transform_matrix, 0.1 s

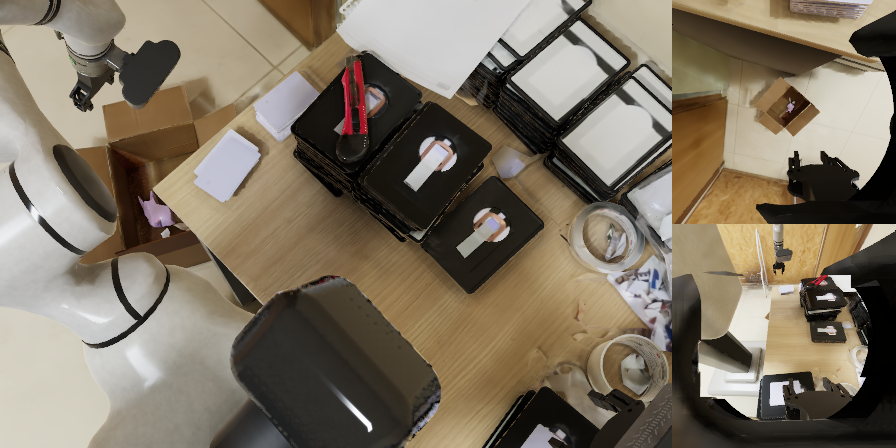R 256 -191 203, -2 47 -88, 100 5 0, 61. L 144 606 5, -8 29 -95, -96 -27 0, 46. Camera 40 -37 1011, 21 22 -95, 73 -69 0
right matrix: -0.041 0.999 -0.021 0.256 0.884 0.046 0.466 -0.191 0.466 0.001 -0.885 0.203; gripper: 0.061
left matrix: 0.254 -0.964 -0.083 0.144 -0.920 -0.267 0.286 0.606 -0.298 0.004 -0.955 0.005; gripper: 0.046

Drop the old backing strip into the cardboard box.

right gripper: 0.062
left matrix: 0.254 -0.964 -0.084 0.145 -0.916 -0.268 0.298 0.611 -0.309 0.002 -0.951 0.044; gripper: 0.062
